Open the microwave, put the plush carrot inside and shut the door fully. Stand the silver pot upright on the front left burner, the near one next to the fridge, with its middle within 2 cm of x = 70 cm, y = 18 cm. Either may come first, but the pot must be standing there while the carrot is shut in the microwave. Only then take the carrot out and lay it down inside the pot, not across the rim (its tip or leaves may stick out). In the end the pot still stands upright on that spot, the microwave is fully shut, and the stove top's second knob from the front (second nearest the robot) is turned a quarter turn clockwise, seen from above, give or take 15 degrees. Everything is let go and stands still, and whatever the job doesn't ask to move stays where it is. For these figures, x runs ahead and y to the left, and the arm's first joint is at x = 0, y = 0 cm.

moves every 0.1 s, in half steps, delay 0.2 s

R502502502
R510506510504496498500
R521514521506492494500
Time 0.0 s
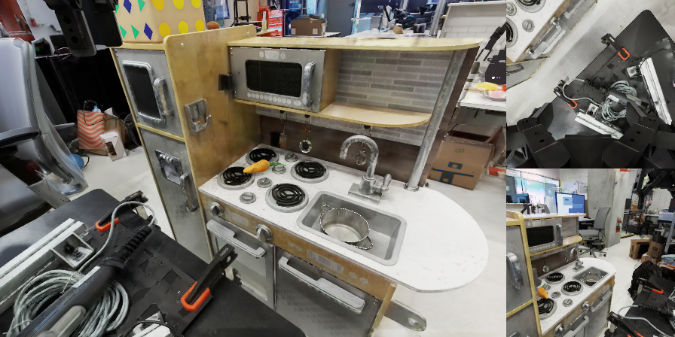C533 R458506325498600498516499401085

R533522531510486490500
R543530539512484488500
R549536545516480486500
R551540549517478482500
R552540554517474480500
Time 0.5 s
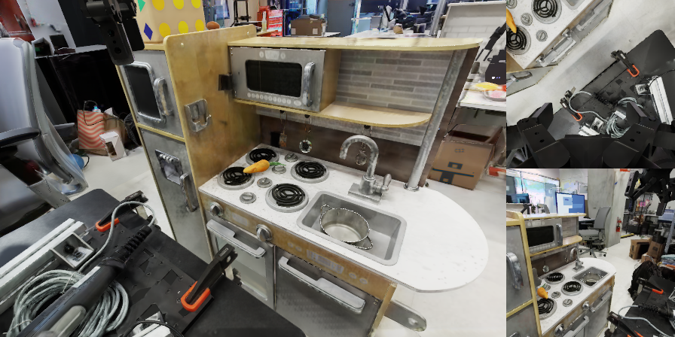C533 R465509331505600506524504403085

R552540556517472476500
R550540557519470477500
R544538555519470475500
R540534553517470474500
R535528547515470472500
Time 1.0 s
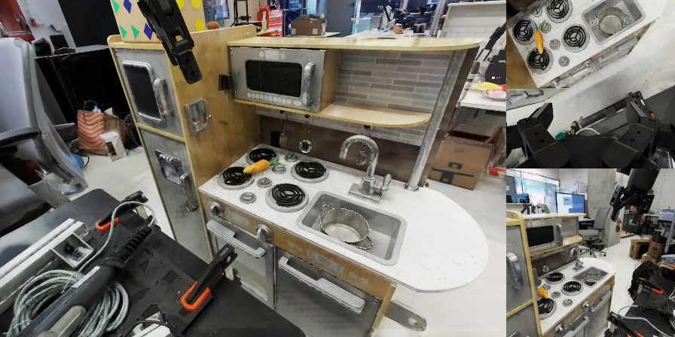C533 R477517344520595523546511412085

R527526545513470472500
R519522541513472472500
R513520534511474474500
R509514528509476476500
R505512522507480478500
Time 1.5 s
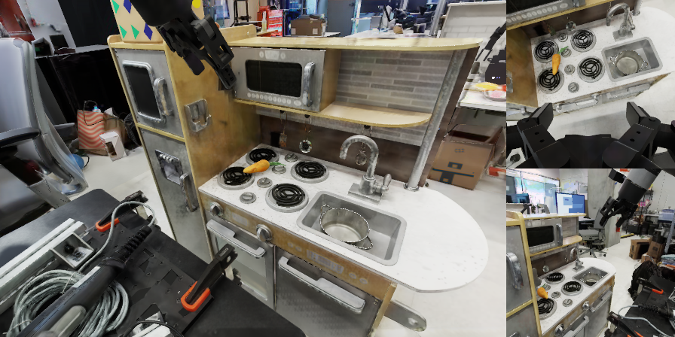C533 R485521355534585540567508426085

R501510518507484482500
R498510512504488488500
R496508508502492494500
R496508502
R496508498
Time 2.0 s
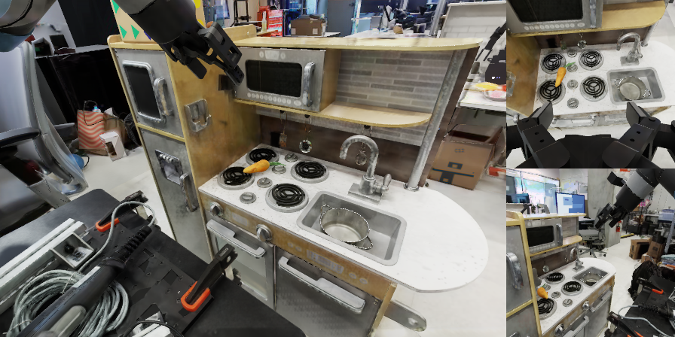C533 R487522359540577550577500436085

R496508498
R496506498
R498504500
hold
hold
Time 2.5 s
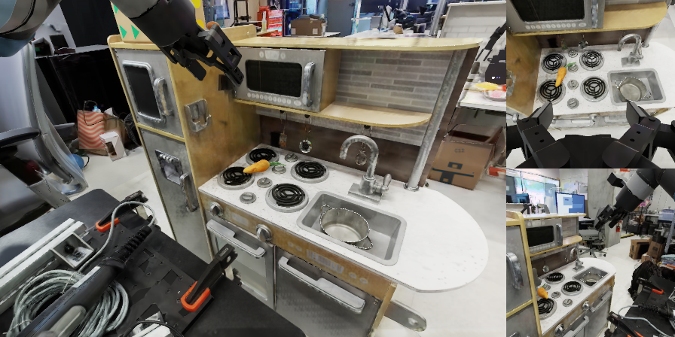C533 R486523359540577550578500437085

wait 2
R502500502
R510502510498494500500
R521502525496484502500
R533504539492474504500
R545506549492468504500
R554510556492462504500
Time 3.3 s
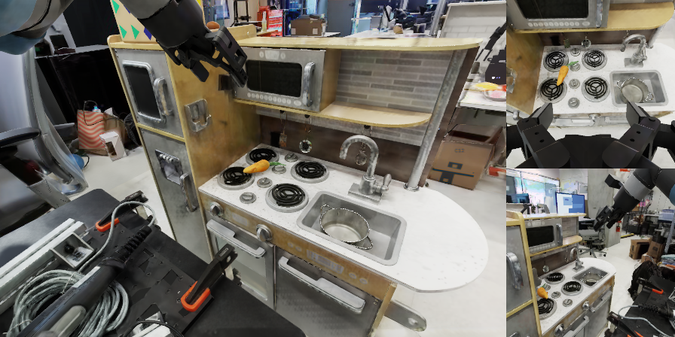C533 R488524361538578551580500440085

R562514564494456504500
R568516568496452506500
R574520570500450506500
R578524570504450506500
R580530568508450504500
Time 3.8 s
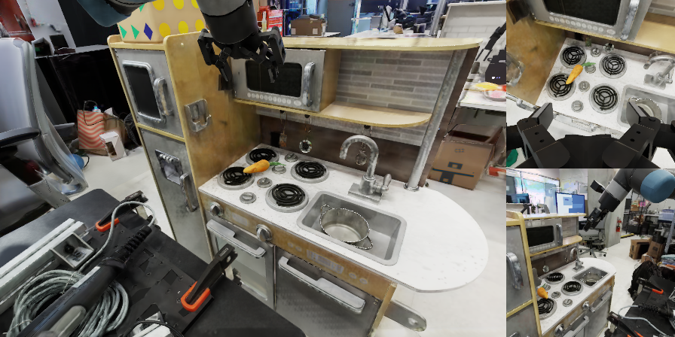C533 R501527376515582556596501472085

R580532566510450504500
R578534562514452502500
R576534558516456502500
R573536552520462501500
R569536546520466501500
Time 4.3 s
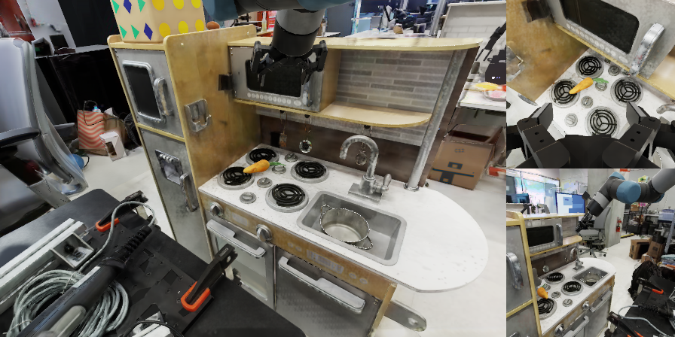C533 R518534392489577562599505512085

R561534538520470501500
R555530532518476501500
R545526525516482500500
R536520517512488498500
R524512509508492498500
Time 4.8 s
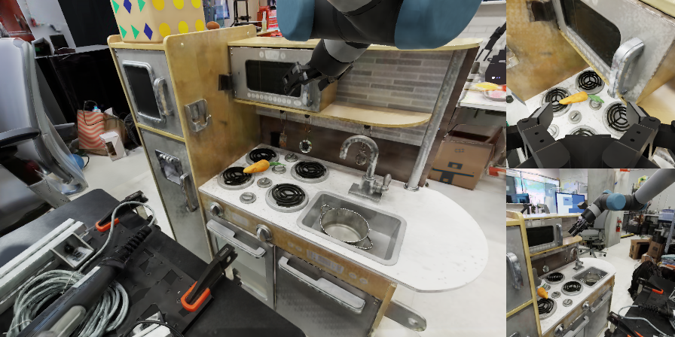C533 R531542402472567568593502537085

R514506502
R508502500
R504500498
R504500498
R504500498
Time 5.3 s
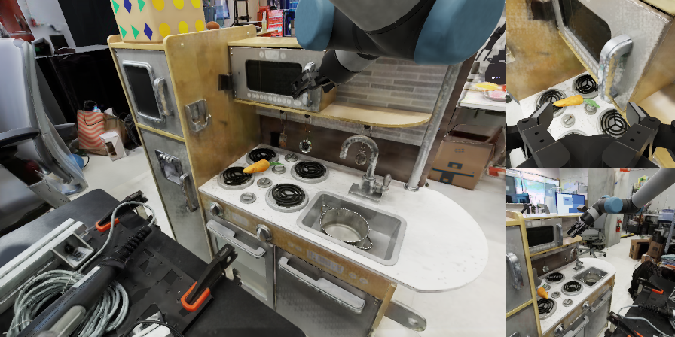C533 R534544404469564570591500541085

R504500500
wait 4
R502500512500500500469
R503502522500502500469
R503504532500502500470
R495502532500500500485
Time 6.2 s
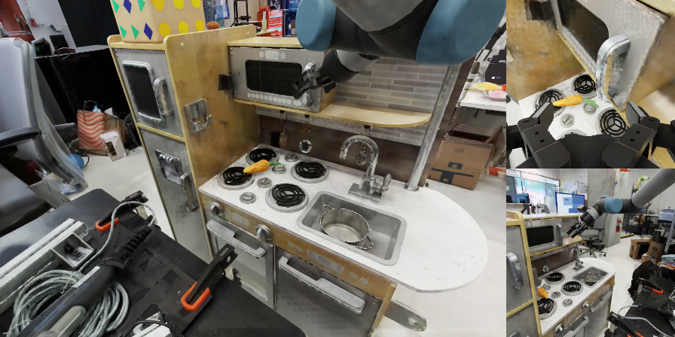C533 R535544404469564570591500541084

R487500534
R485500522
R486500516
R486500512
R486500514
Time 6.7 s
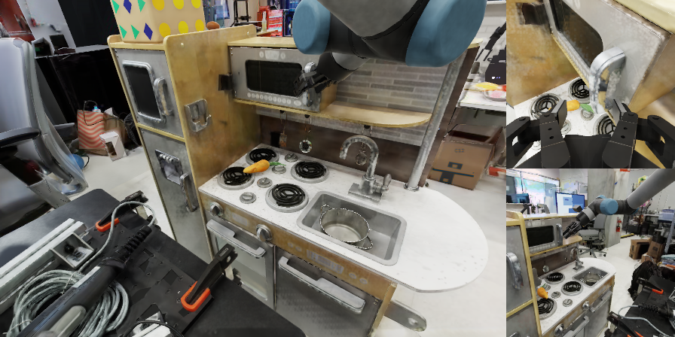C533 R534544410469564570592500540054

R486500512
R490500508
R492500504
R488500498500502502500
R484500492500506500500
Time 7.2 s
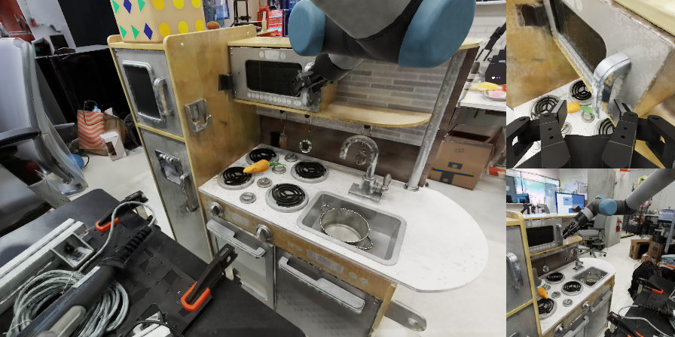C533 R533544412469564570592500540054

R476498485500510500500
R475496481500512500500
R473496481500512500500
R473496479500512500500
R473496479498512500500
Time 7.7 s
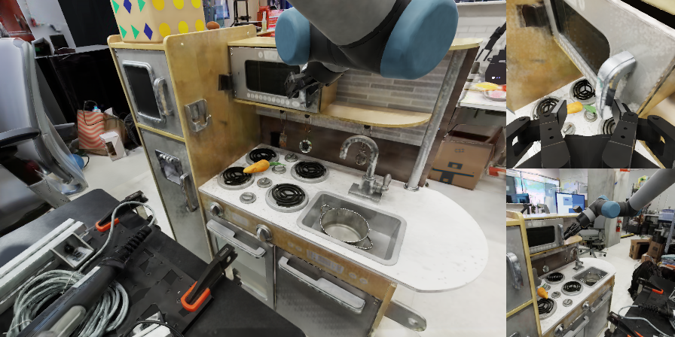C533 R529545409473564572594500535054

R478496483498510500500
R478496485500510500500
R476496485500510500500
R471496481500512500500
R471496481500514498500
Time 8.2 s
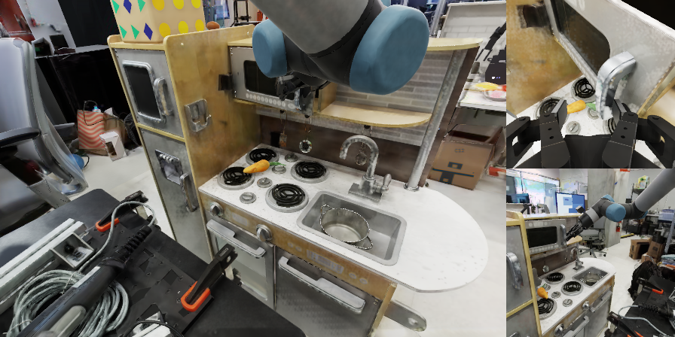C533 R524545405480564574596500526054

R469496481500514498500
R471496481500514500500
R474496485500510500500
R472496487500510500500
R470496487500510500500
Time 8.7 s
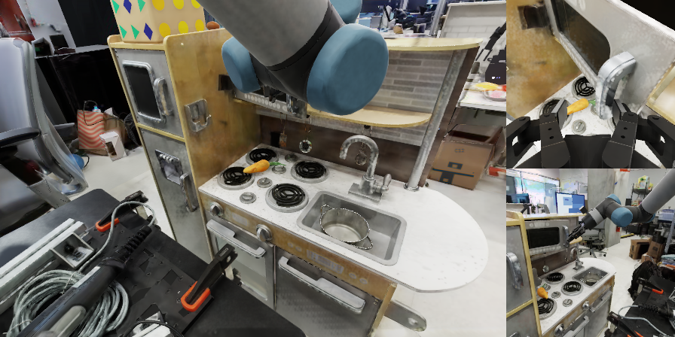C533 R518545401488564576599500516054

R466498487500512500500
R466498487500512500500
R466498489500514500500
R466496489500514500500
R470496491500510500500
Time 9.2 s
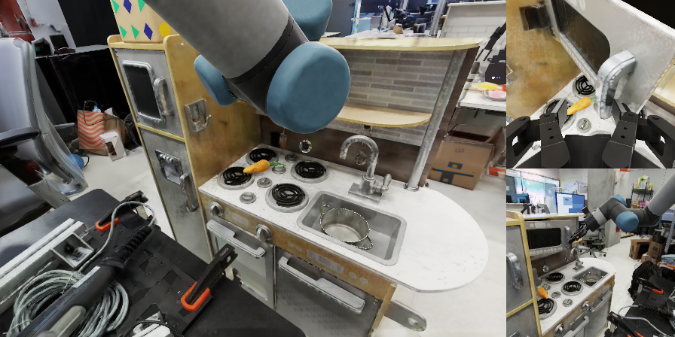C533 R512545398495564577600500507054

R468496491500510500500
R466498493500510500500
R462498493500512500500
R462498493500512500500
R462496493500512500500
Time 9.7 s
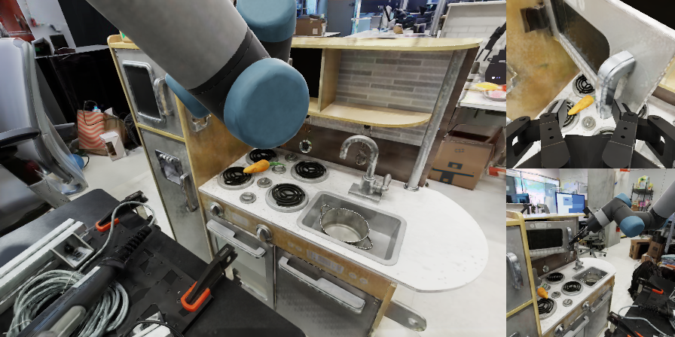C533 R507544396501564577600500498054

R462498493498512498500
R468498493498510498500
R466498495500510500500
R466496497500510500500
R462498497500512500500
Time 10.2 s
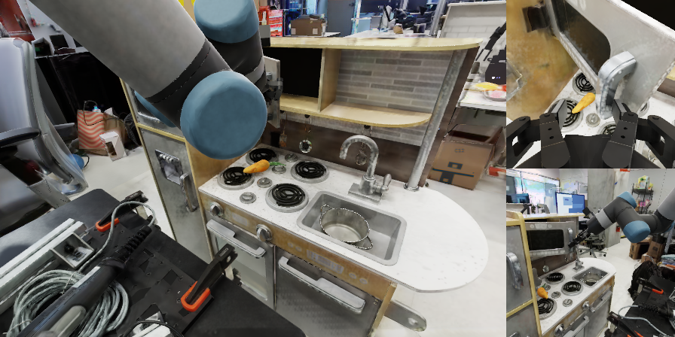C533 R500545393510565576599500487054

R462498497500512500500
R462498497500512500500
R462496497500512500500
R466498497500510500500
R466498497500510500500
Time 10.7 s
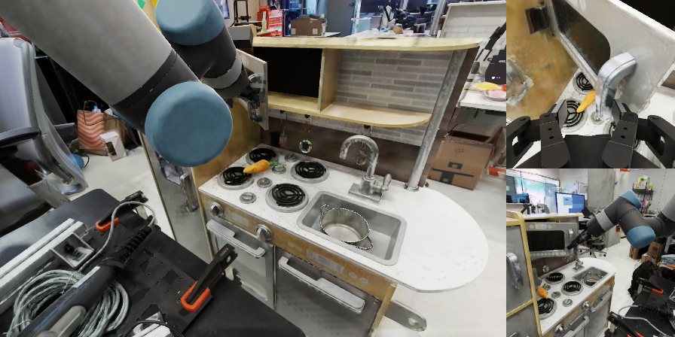C533 R493544392517564575597500478054

R466498499500512500500
R462498501500512500500
R462498501500512500500
R462498501500512500500
R462496501500512500500
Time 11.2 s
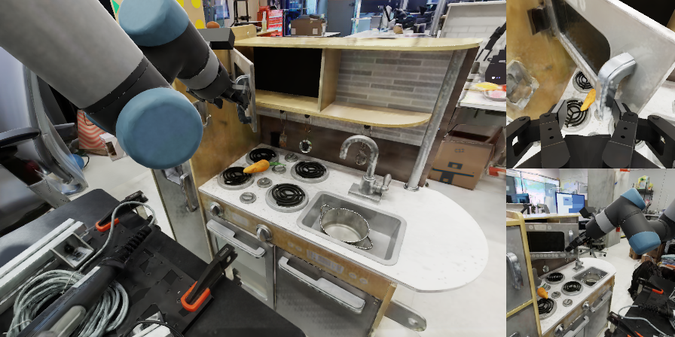C533 R487544392523565573595500469054

R466498501500510500500
R466498501500510498500
R466498503500512498500
R462498503500512500500
R462498505500512500500
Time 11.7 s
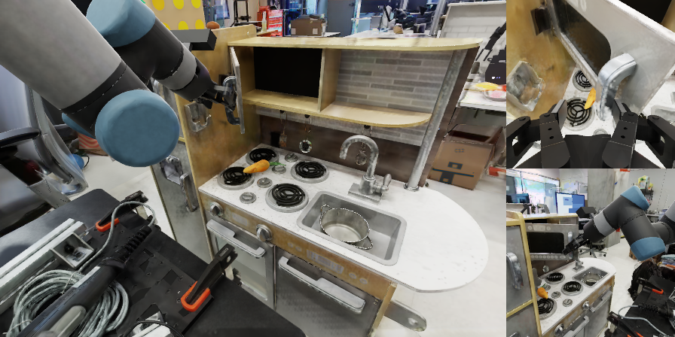C533 R479544392531564570591500460054

R462498503500512500500
R462498505500512500500
R468500503500510500500
R468498505500510500500
R466498505500512500500
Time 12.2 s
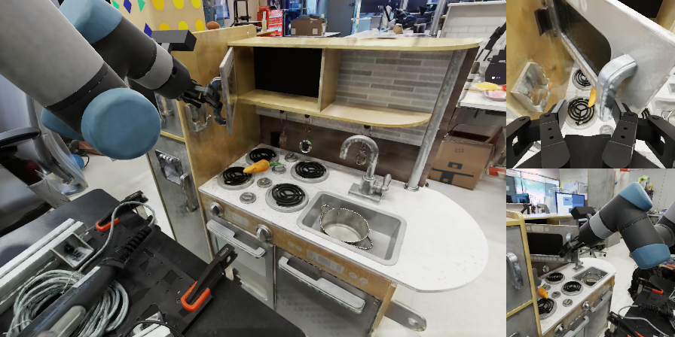C533 R472544393538565566587500450054

R462500507500512500500
R464500509500512500500
R464500509500512500500
R464500509500512500500
R470500507500510500500
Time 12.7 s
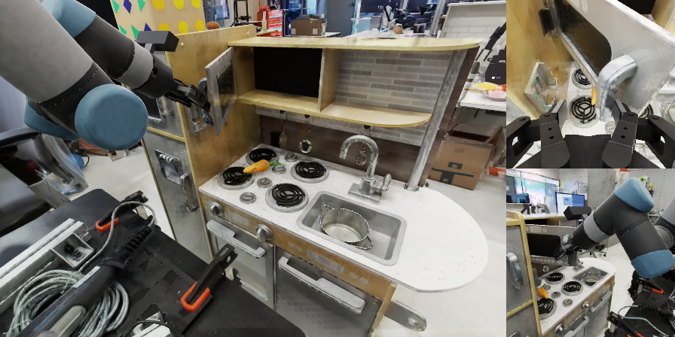C533 R465544395544564562582500442054

R472500509500510500500
R470500511500512500500
R466500513500512500500
R466500513500512500500
R468500513500512500500
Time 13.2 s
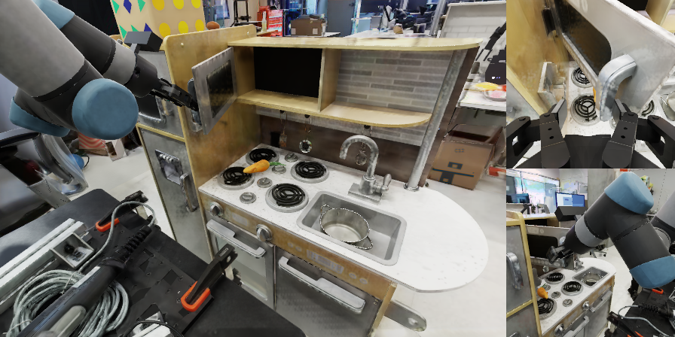C533 R459544397550564558576500435054

R468500515500512500500
R472500513500510500500
R474492501
R478484489
R478478483
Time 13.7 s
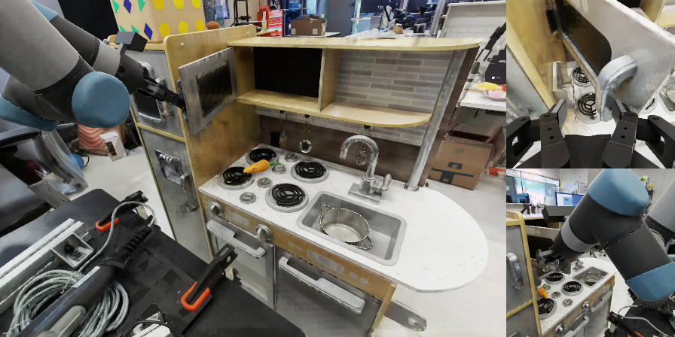C533 R452544399555564553569500428054

R479478481
R478482483
R478482483
R478480483
R479478481
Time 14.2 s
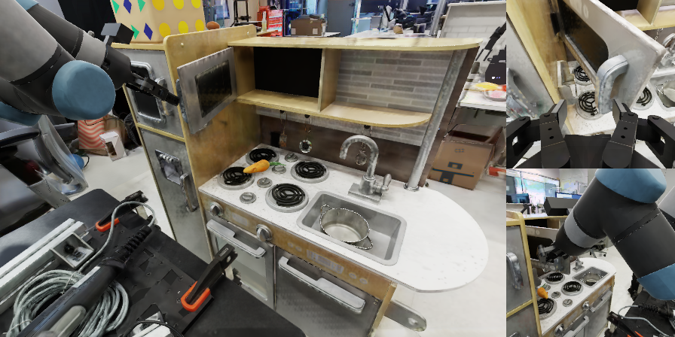C533 R449540396555564553569500428054

R479478479
R480482483
R486488490
R492496496
R494500496
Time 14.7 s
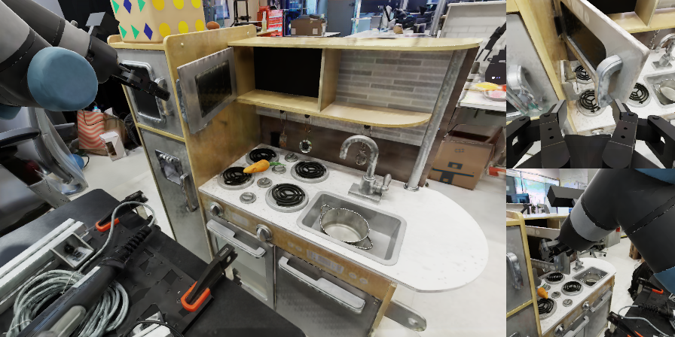C533 R445536393555564553569500428054

R494500496
R494500498
R496498498
hold
hold
hold
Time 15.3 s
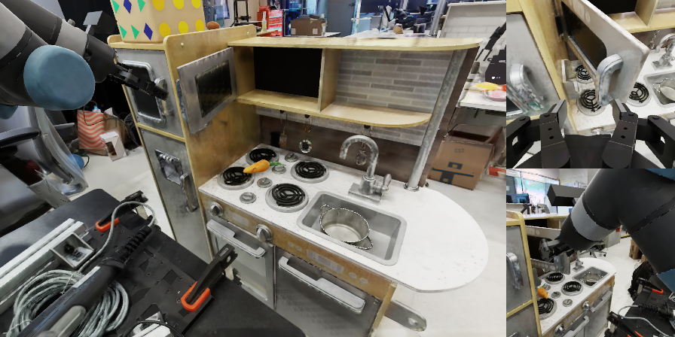C533 R444535392555564553569500428054

hold
R510510490498502502500
R541530465490504506500
R580558430482510513500
R607580395477514521500
R610592371477516527500
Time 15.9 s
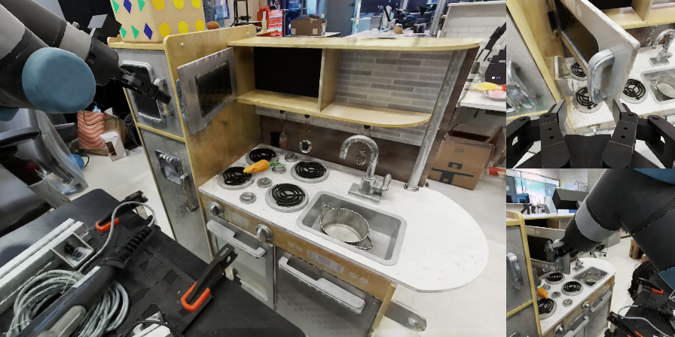C533 R448539389554567550568499427054

R596592361481516531500
R574582368485516530500
R549564391491516526500
R528538431495510518500
R511516468500504508500
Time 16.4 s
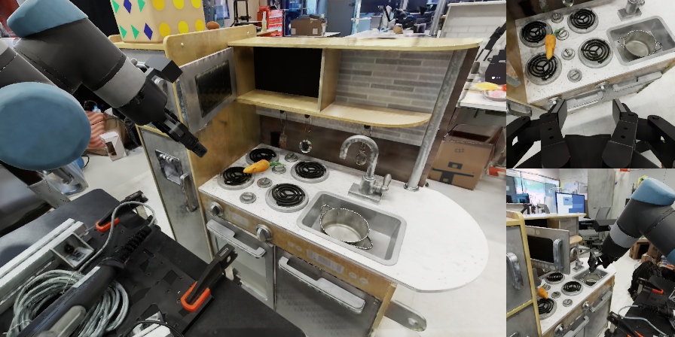C533 R469558360543585532559501419054

R504504492
hold
hold
hold
hold
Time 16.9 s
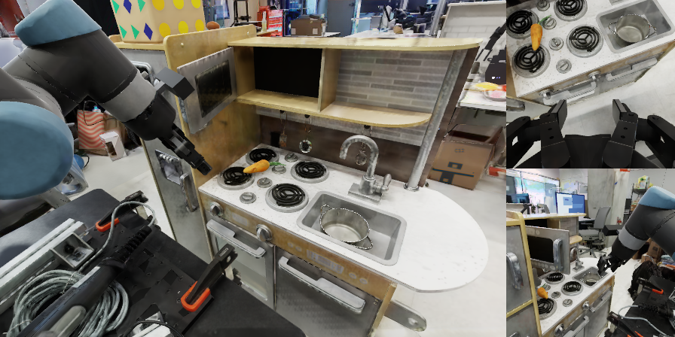C533 R471562354539587530556503417054

hold
R506500508
R519506529500498504500
R536514557500496508500
R553526588500494510500
R563538612500492512500
R568554632498490514500
R568568646497488518500
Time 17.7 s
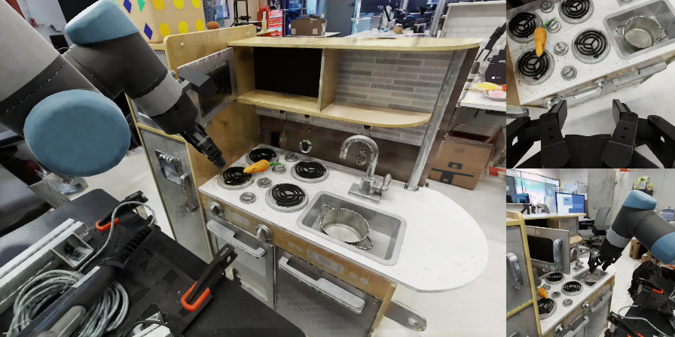C533 R479565365534589531558506419054

R563584656497488518500
R557596658499488520500
R546608653499488518500
R534614643497488518500
R520614629498488516500
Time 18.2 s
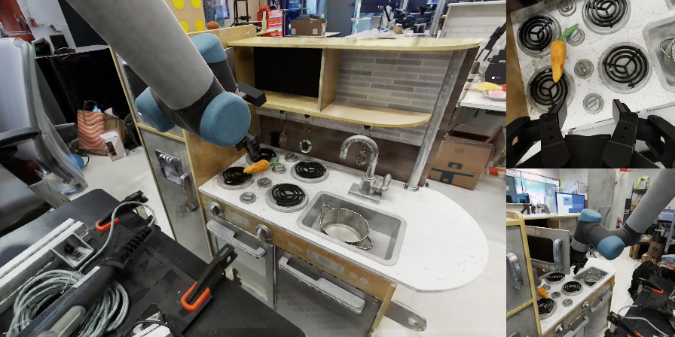C533 R493580395521592532563512424054

R511606612498490516500
R501594590498492514500
R498574566498496510500
R495548540498498506500
R495522520
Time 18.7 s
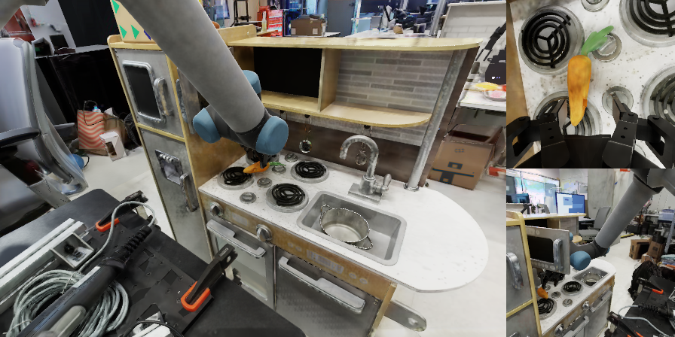C533 R499606425505595531568520429054

R494506508
R496502502
R496502502
R496502502
R496502502
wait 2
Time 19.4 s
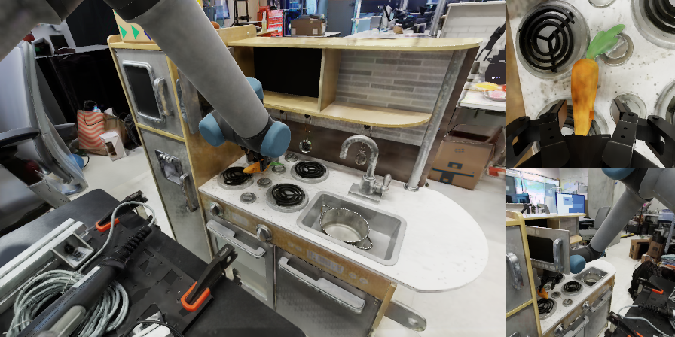C533 R499610428504595531567521429054

hold
R504504508504500502500
R508508514506500504500
R511512518508502506500
R514510516506502506500
R514510514506504504500
R512506510
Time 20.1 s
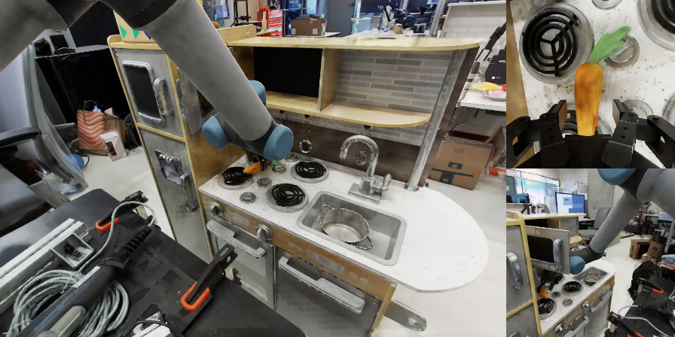C533 R499612431501594534567525430054

R510508506
R508508506
R508512506
R506510506
R506510504
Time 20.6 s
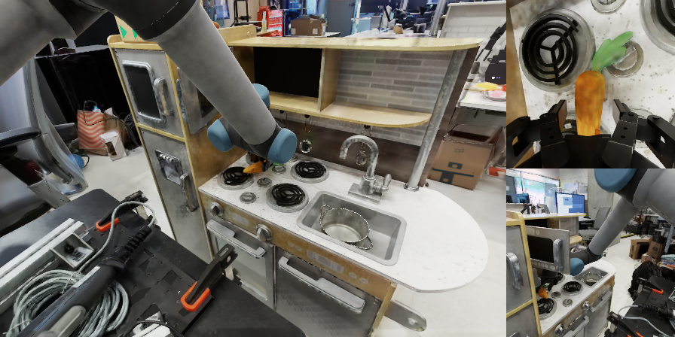C533 R500614433500593536565527429054

R504508504
R504506504
R504506504
R504506504
R502506504
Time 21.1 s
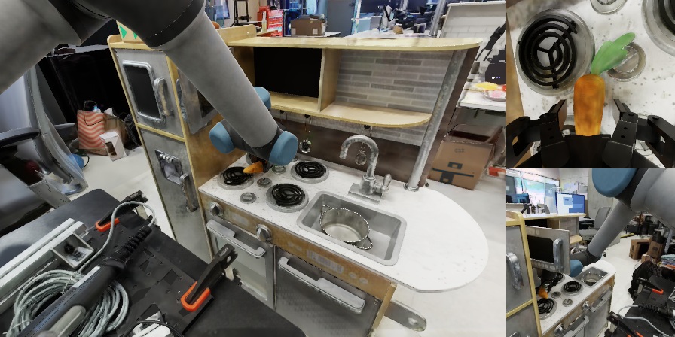C533 R501616434500593536565527429054

R502504504
R502504504
R502504502
R502504502
R502504502
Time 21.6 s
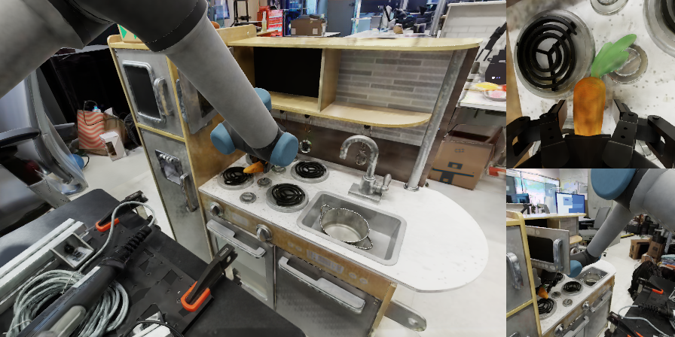C533 R502617435500593536565527429054

R502506504
R502506504
R502506504
R502504502
R500504502
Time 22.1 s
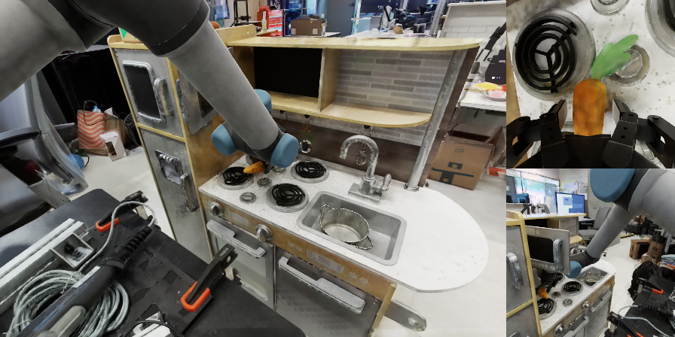C533 R502618436500593536565527429054

hold
hold
hold
hold
R502500500500500500460
R502500500500500502460
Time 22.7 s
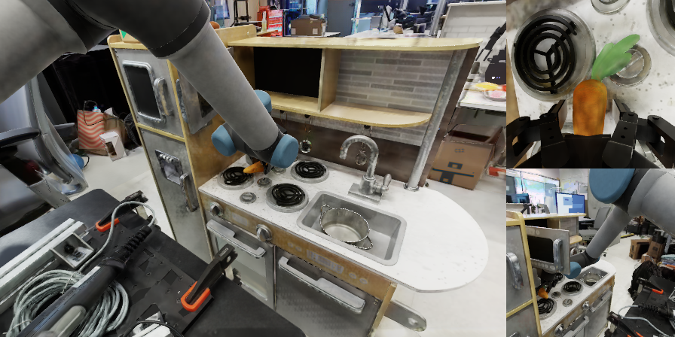C533 R502618436500593536565527429054

R500500500500500502460
R500500500500500500463
R502500498500500500472
R500500498500500500472
R500500498500500500472
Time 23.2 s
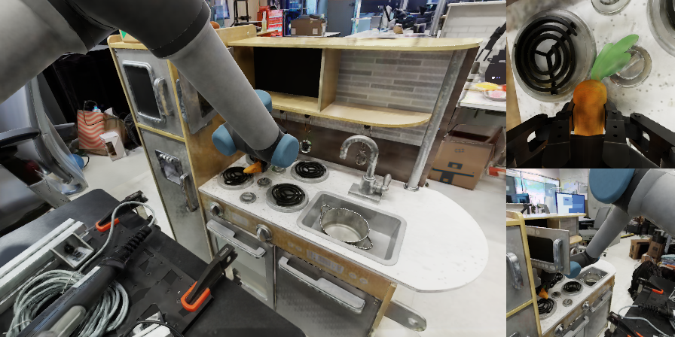C533 R502618437500593536565527429028

hold
hold
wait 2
R496488496
R494478492
R494478492
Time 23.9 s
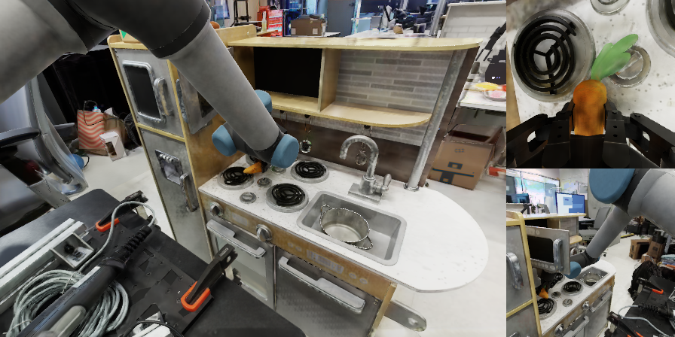C533 R502618436500593536565527429028

R494484492
R494490490
R494488490
R496488490
R496488492
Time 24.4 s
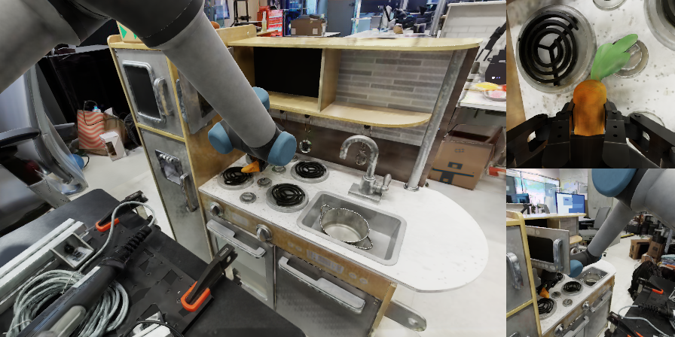C533 R500616434500593536565527429028

R498490492
R498490494
R498490494
R500490496
R498484492
